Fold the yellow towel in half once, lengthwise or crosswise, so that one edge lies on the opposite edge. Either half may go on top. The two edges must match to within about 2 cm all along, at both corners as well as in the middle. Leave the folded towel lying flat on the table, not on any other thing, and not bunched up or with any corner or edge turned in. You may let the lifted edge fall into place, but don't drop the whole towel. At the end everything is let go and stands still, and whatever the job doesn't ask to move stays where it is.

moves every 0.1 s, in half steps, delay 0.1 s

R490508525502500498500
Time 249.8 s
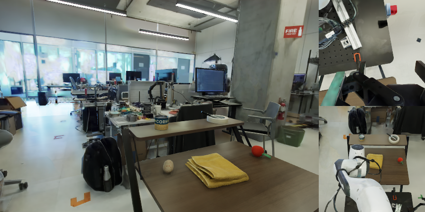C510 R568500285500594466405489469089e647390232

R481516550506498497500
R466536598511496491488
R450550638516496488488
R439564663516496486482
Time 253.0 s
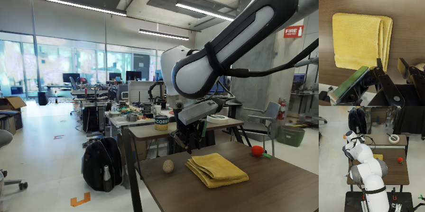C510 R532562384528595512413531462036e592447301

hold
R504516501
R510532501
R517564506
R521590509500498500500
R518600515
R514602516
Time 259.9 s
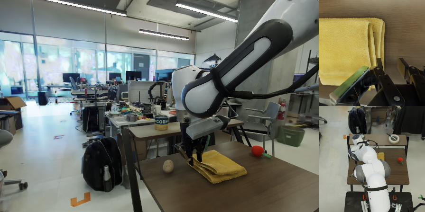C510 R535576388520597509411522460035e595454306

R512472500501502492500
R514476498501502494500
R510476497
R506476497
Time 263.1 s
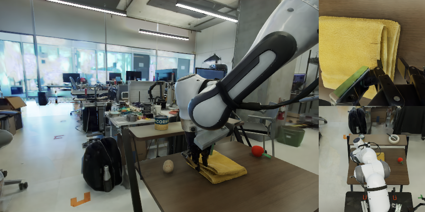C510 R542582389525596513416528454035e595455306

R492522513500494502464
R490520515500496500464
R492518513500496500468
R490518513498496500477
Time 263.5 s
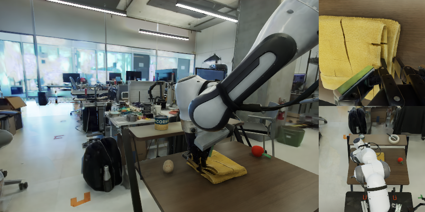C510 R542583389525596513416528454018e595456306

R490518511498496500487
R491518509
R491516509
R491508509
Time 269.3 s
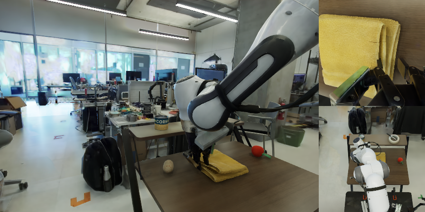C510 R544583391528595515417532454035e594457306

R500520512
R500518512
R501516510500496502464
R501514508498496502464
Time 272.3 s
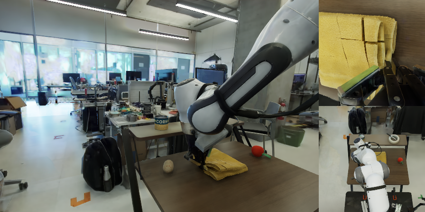C510 R544585394528595516418532452009e594460307

R529388512503502490491
R546370519499502492491
R564364519497500494491
R578382519492500503491
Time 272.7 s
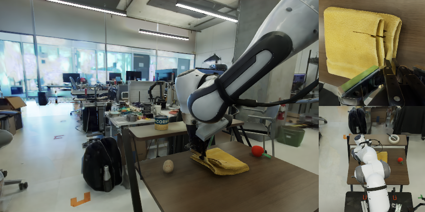C510 R546575399528594518419534452009e596455307

R589402514486500510491
R582428505482500516491
R569448500481500522491
R540462485486500516491
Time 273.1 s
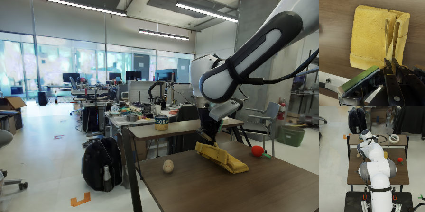C510 R558564407525596514418528450009e603447310

R516470474490500511491
R497472465493500505491
R487472464
R489470466
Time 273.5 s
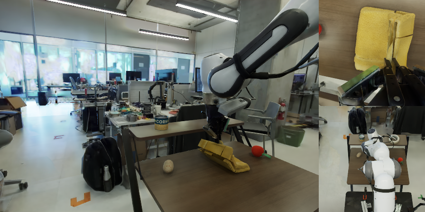C510 R563564408520597510417522449009e608445312

R496470471
R501472476
R505478478
R506488483
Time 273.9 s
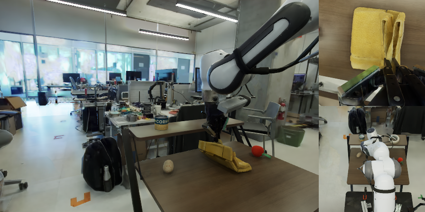C510 R561561406518598510416520449009e608442311

R508498489
R505504495
R504506501
R501504506
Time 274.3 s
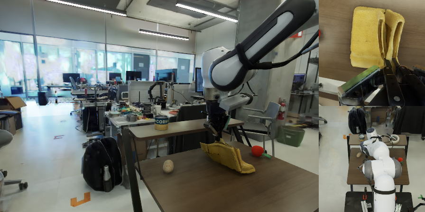C510 R562559403518598508416520449009e609440310

R499502508
R497502508
R497502508
R495502505
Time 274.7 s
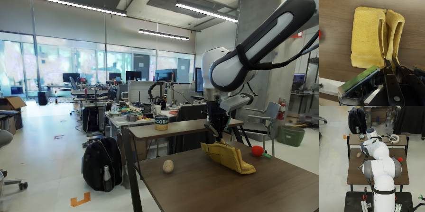C510 R562560403519598508417521449009e609440310

R495502507
R497502508
R497502508
R497504506
R497504504
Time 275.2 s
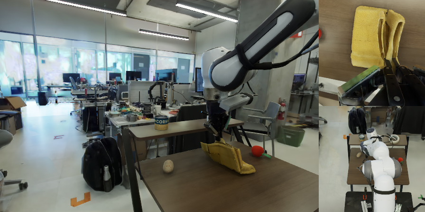C510 R562559404519598509417521449009e608440310

R498506502
R498504502
hold
hold
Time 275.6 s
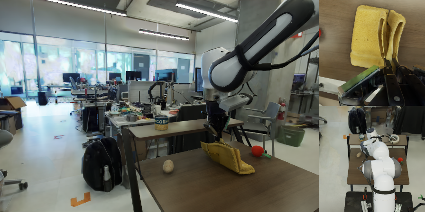C510 R562560404519598509416521449009e608440310

hold
hold
hold
hold
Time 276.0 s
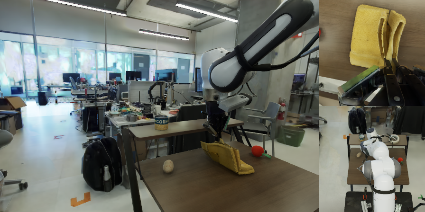C510 R562560404519598509416521449009e608440310

hold
R521480509498500502491
R541460522
R560456533484498526491
R575456539471498548491
R583472542458498571491
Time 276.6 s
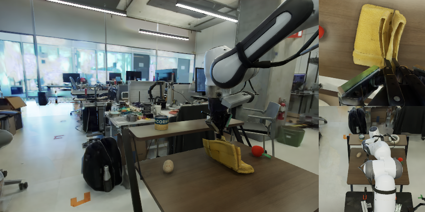C510 R565557407514599505415514449008e612441312

R587488544452498584491
R571514544454498586491
R550538545458498585491
R524572542468500568491
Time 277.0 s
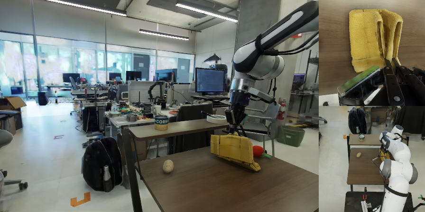C510 R582555412471593477420463452008e633450320

R508596542479500550491
R498608544497502524491
R498596560514504504491e464650497
R508560574528506486492
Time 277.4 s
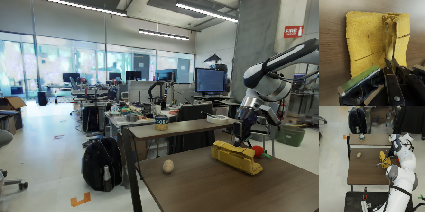C510 R583571410456582464429443458008e638471325

R516542559530504474492e478496497
R519532541524502475493
R517520521515500480500
R519506511508502485500
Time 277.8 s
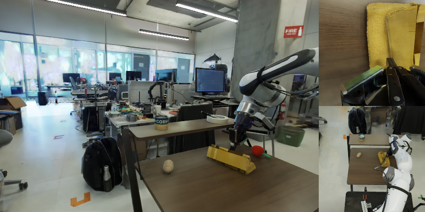C510 R582578417460588474426452453000e634478324

R523498509506502489500
R500500500500500500500
R500500500
hold
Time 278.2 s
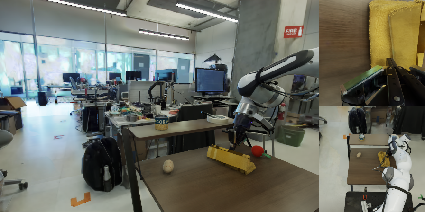C510 R582579417461589475426454452000e634478324

hold
hold
hold
hold
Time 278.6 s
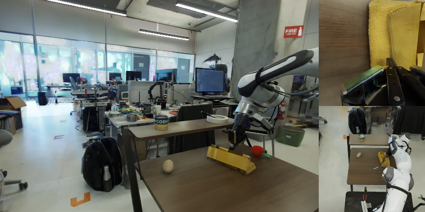C510 R582579417461589475426454452000e634478324

hold
hold
R504504501
R504504501
